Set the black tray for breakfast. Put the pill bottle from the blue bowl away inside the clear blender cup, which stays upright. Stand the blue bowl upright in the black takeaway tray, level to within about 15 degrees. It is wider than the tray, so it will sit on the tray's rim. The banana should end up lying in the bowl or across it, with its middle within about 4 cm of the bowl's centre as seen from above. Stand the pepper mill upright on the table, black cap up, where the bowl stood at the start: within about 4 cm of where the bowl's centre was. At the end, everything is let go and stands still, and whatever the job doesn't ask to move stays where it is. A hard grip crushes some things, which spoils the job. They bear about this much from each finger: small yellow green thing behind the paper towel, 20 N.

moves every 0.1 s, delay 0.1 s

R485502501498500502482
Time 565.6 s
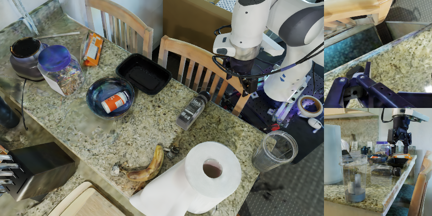C560 R566675372514599493544488411089e661585433

R470503502496499505482
R456505504495499507483
R461504505496498506493
R457504506496498506500
R453502506495498507500
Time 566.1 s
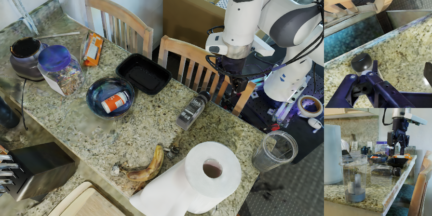C560 R557677373508599489545486412071e658584432

R447501506494498507500
R456500505495498506500
R455501504495498506500
R453501503495497506500
R448501504494497507500
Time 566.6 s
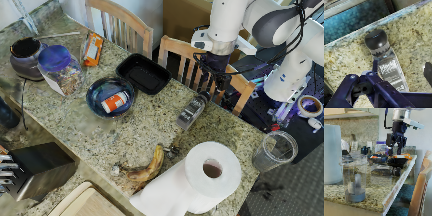C560 R542678375499599483547486413071e651583429

R456500504495498505500
R454501504495498506500
R451501503495498507500
R446501503494497508500
R455501503495497506500
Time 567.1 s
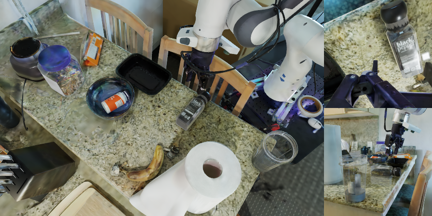C560 R529679376492597477549484414071e644583426

R454501503495497506500
R451501502495498507500
R446501502494498508500
R454501502496498507500
R453502502496497507500
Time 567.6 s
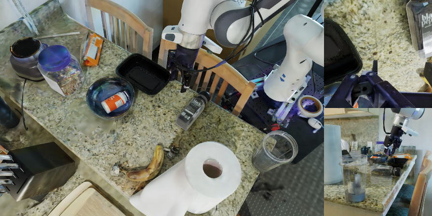C560 R512681378483594470552482416071e634583421

R450502502496497508500
R445502502495497509500
R453502502496498507500
R451503502496498507500
R448502502496497508500
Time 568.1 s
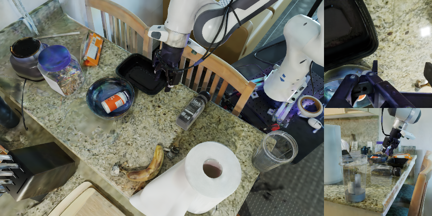C560 R497682379476590464554481418071e625585416

R443502504495497509500
R451502505496498508500
R449504506496498508500
R447504504496498509500
R444504503495498509500
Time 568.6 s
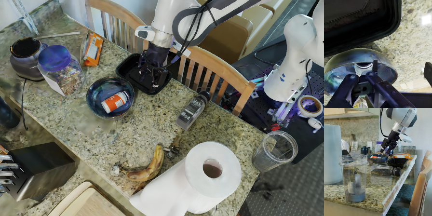C560 R483684380470585458557481420071e614589411

R451504502496498508500
R455505500497498507500
R460505498497497507500
R464504497497497506500
R468503497497498506500
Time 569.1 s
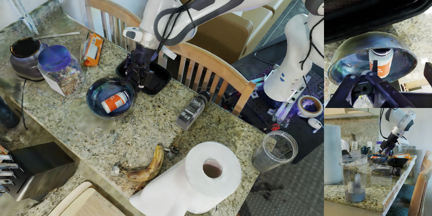C560 R469686381464581454559482421071e605595408

R472502498497498505500
R476500498497498504500
R478499498498498504500
R480499498498498504500
R481499498498498504500
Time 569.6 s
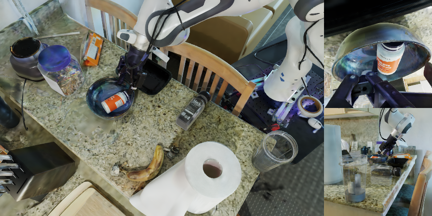C560 R463688381461579452560482422071e599598406

R482499498498498503500
R484499499498498503500
R487498499498498503500
R490497499498498502500
R491496499
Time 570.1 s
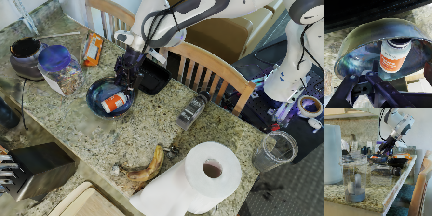C560 R459689380460577451561483423071e597600406

R492496498
R493496498
R495497498
R497498499
hold
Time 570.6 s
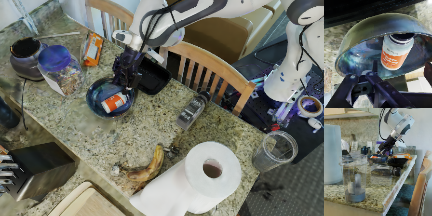C560 R458688380459576450562483423071e596601406

hold
hold
hold
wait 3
R494511493500503500500
R487522485500505500500
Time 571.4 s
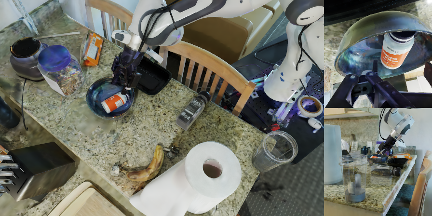C560 R457688380459576449562482424071e595602406

R480532479501507500500
R477535479502507501500
R476533481502506501500
R479525486501505500500
R481517491501504501500
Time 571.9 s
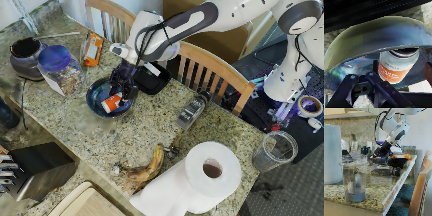C560 R453699373458576450560482422071e590607403

R485508496501504501500
R488503498501504501500
R491500499501504501460
R493499500501504501460
R494499501501505500460
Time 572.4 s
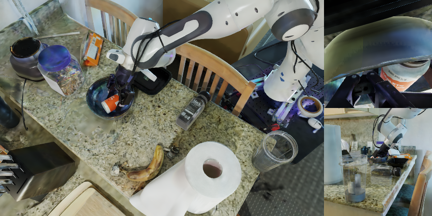C560 R450702371458576450561482422064e587611401

R495499501501505500460
R495500501501504500460
R496500500501503500460
R498488501501502500460
R501476502
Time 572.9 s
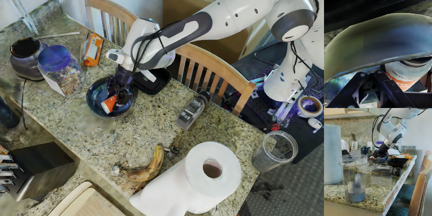C560 R449702371457576451558482421052e587611401

R504454505
R508434508
R525439504502501494490
R542452499503502488490
R552470496504502484490
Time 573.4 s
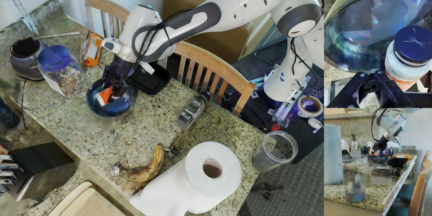C560 R448687371455577454556484418052e591607402

R560486494504503481490
R565493495505504479490
R564496497505504480490
R565497498505504480490
R567497498505504480490
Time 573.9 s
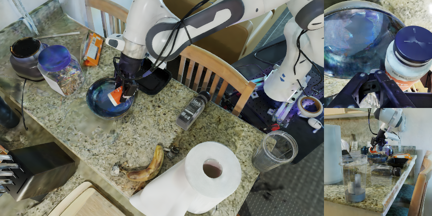C560 R463680366469587462548479415052e599600401

R565497499505504480490
R566497498505504480490
R567498498505504479490
R564498499505504480490
R565499499505504480490
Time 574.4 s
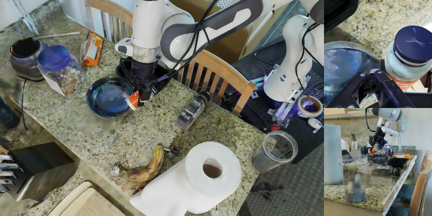C560 R480680362486594469538476411052e606596401

R565499499506505480490
R563500499506505480490
R564500498506505480490
R565500498506504480490
R563500499506504480490
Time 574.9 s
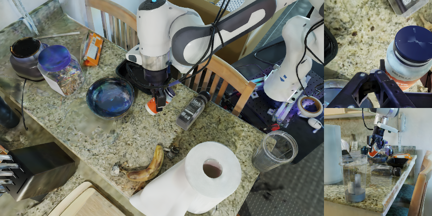C560 R497681358505597475526475407052e609594401

R564500499506504480490
R564500499506505480490
R562500499506504481490
R563500498506504480490
R564500498506504480490
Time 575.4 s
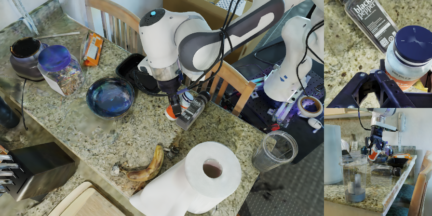C560 R514682353525595481515477404052e611593400

R562500498506504480490
R562501498506504480490
R563502497506505479490
R560502496506505480490
R561503494505505480490
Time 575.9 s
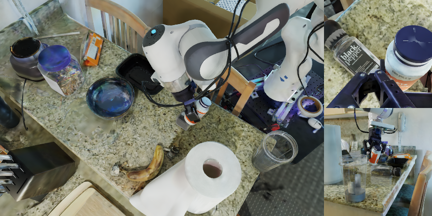C560 R531685350543589487505483402052e612593399

R561504493505505479490
R559505493505505479490
R558507493505505479490
R556509493505505479490
R553508494504505480490
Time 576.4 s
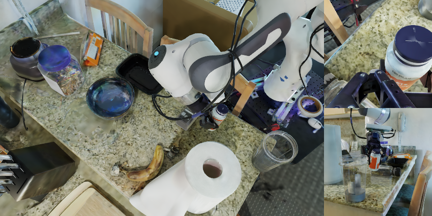C560 R548688346560579489496490401052e612594397

R543504497503504484490
R537504499503503486490
R533503500502503487490
R531502500502503487490
R529502500502503488490
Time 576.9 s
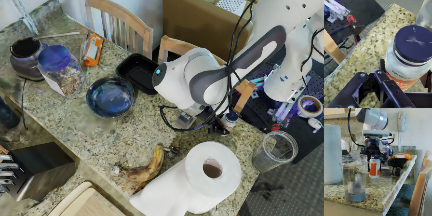C560 R559694343570571490491495401052e610596394

R526500501501502489490
R524498501501502490490
R523497501501502491490
R522496501501502491490
R522496501501502491490
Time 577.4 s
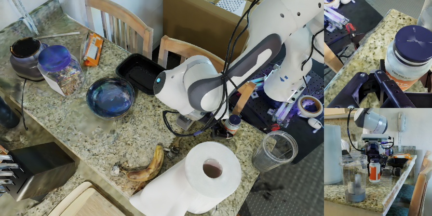C560 R563697343575566490488498401052e608597392

R521495501500501491490
R519493502500501492490
R517491502500501493490
R515490503500501494490
R514489503499501495490
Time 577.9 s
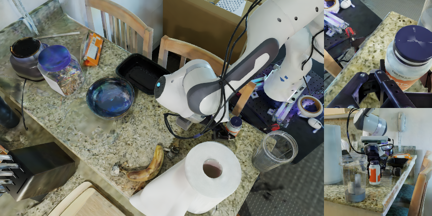C560 R565699342577564490487500401052e608598391

R514489503499501495490
R514489503499501495490
R512490503499501496490
R509492503
R505493503
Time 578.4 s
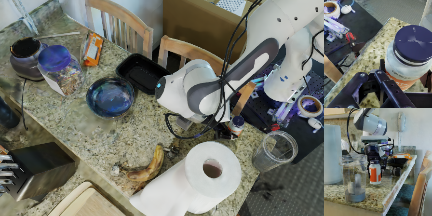C560 R567698342579561490487500401051e608598392

R503495502
R501497502
hold
hold
R499502499
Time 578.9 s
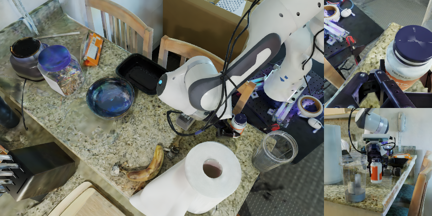C560 R569696343579560489486500401051e609597393

R498503499
R498502499
R498502499
R498502499
R498502499
R498502499
R498509499501499504490
R498515499501499508490
R499518499502499507490
R502518501502499505490
R503512504501499503490
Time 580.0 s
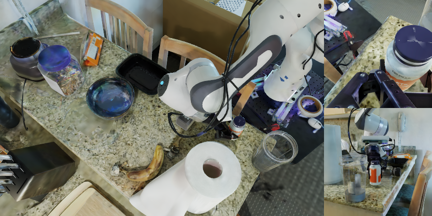C560 R568699342577563488485499401051e609597393

R501509505501499502490
R501506505
R500504504
R500503504501498502520
R500503504501498502520
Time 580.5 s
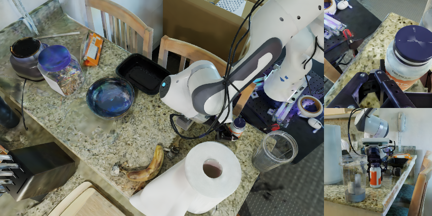C560 R568701342576563488485500401051e610597393

R500503504501498502520
R500503504501498502513
R499497503502498510500
R499491503502498518500
R501483501503499524500
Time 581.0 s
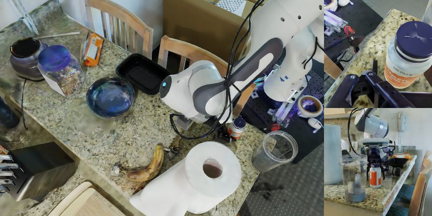C560 R567702343573567490486500401071e611596394

R505476501503500527500
R507473502503500527500
R508474504502501527500
R508477505502501527500
R508479505502501527500
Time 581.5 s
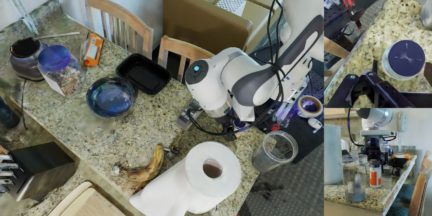C560 R565695342547588495488501401071e626587405

R508480505503501527500
R507481505503500527500
R506481505503500527490
R505481505502500527490
R506487505501500519492
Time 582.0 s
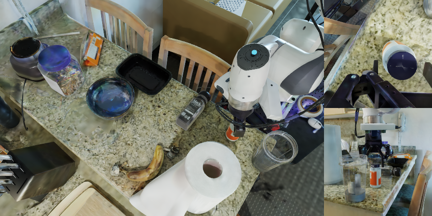C560 R565689342517599499488501401069e639583419

R506493505500501511500
R504498506500501505500
R500501505
R499502504
R499502503
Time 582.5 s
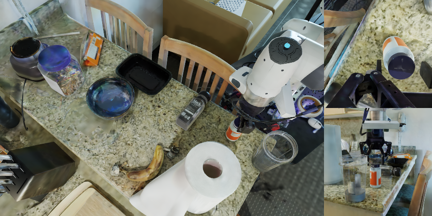C560 R566685342500600499487499401061e646583426

R499502503
R500501502
hold
hold
hold
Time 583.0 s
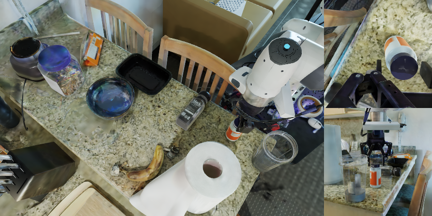C560 R566686343500600500487500401061e646583426

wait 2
R500500498
R500501496
R500501496500500499460
R500501497500500499460
R499501497500500499460
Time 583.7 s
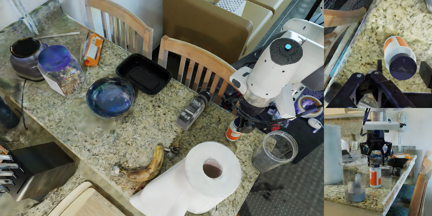C560 R566685343500600500487500401054e646583426

R499501497500500499460
R499501497500500499461
R499501497500500499461
R499492497500500499461
R499483497
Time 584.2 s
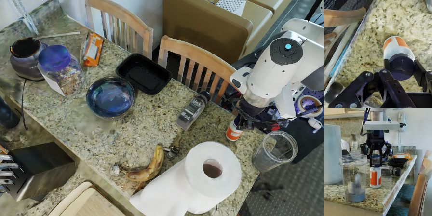C560 R566685343500600500487500401040e646583426

R506462497500492499490
R514442498501485499490
R523427497501478499490
R527419496500474499490
R530419494500472499490
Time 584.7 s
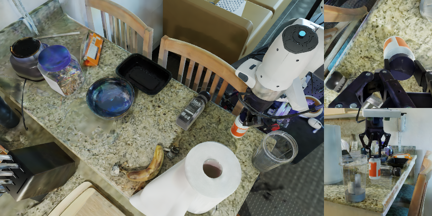C560 R569672341499600500498500400040e648583429

R530422491500471498490
R531426484501471498490
R532430477501471498490
R531444469501473498490
R528457465501476497490
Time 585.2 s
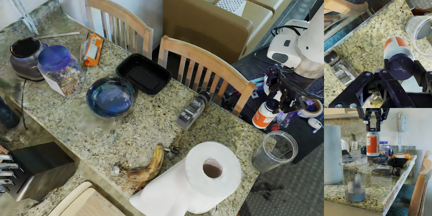C560 R579645336498600499530500404040e651584434

R523469464502479496490
R515480471502484496490
R509493473502486496490
R506501477502487497490
R505505479502488497490
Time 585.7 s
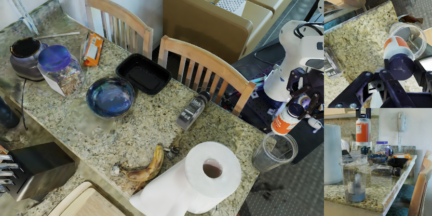C560 R587637326498600499548501412040e649583430

R505505480501489497490
R504503481500490497490
R503501483499491498490
R502500484499492498490
R502500484499492498490
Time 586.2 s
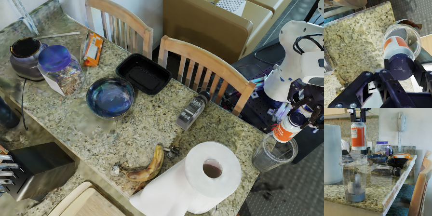C560 R588640322499600502555502416040e647583426

R502500484499492498490
R502500484499493498490
R502499487499494498490
R502497489498495498490
R501496491498496498490
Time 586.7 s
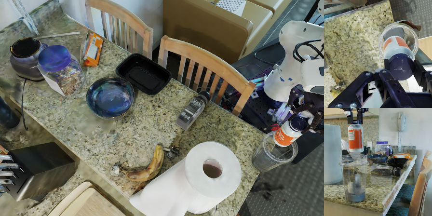C560 R588642319499600502558502419040e646583424

R501495492498496498490
R501495492498496498490
R501495493498496498490
R500496494499497499490
R499497496
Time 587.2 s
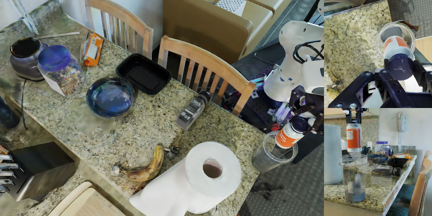C560 R589641318500600501560501420040e646583423

R499499498
hold
hold
hold
R501500502
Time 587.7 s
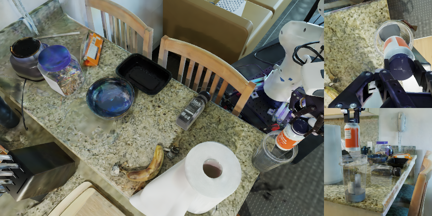C560 R588640316500600500561500421040e645583422

R501500502
R501500502
R501500502
R501500502
R501500502
R502515502
R502530501
R502544501
R501541499
R501544499
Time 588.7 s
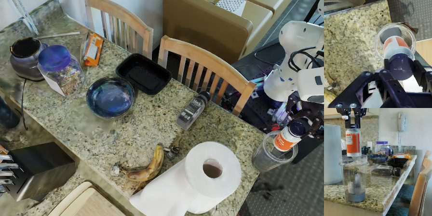C560 R589647317501600502561501421040e645583422

R501546499
R501550499
R502542500
R501543500
R501544500
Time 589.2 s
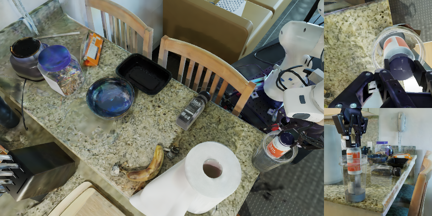C560 R589662317501600503562501421040e645583422

R501540500
R501536500
R501526500
R500518500
R500512500
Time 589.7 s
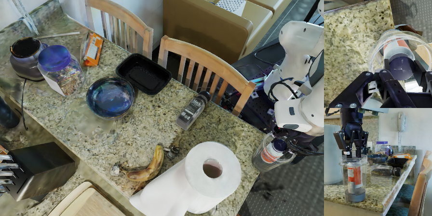C560 R589674317501600503562501421040e644583420

R500508500
R500506500498501501514
R500506500498501501510
R500505500498501501510
R500505501498501501505
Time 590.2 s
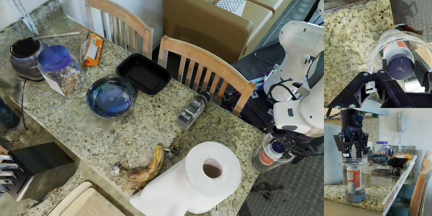C560 R589675317501600502562501421048e644583420

R501497502
R501489502
R501464502
R502441502
R488444507502500500490
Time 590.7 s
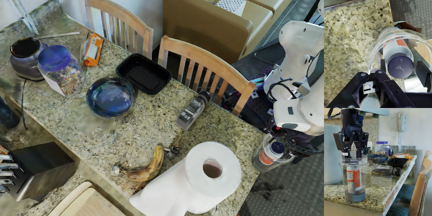C560 R589673316500600500561500421050e645583421

R474456512503499501490
R461474517504498501492
R464489515505498501500
R460496516506497501500
R458499516506496501500
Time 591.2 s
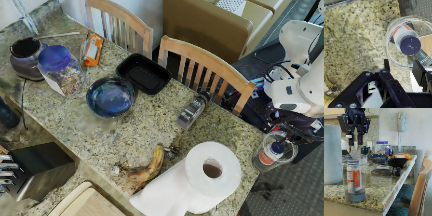C560 R581660320499600498561499421040e645583423

R453500517507496502500
R460499514506496501500
R458500514506496502500
R456501514506496502500
R451502516506496502500
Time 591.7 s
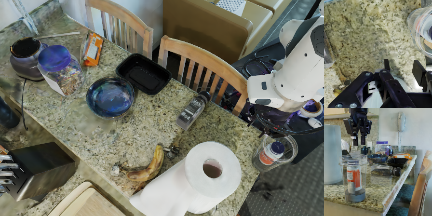C560 R567661325497600501562503422040e643583421

R459502513506497502500
R457503512505496502500
R455503512505496503500
R449504513505496503500
R456503511505496503500
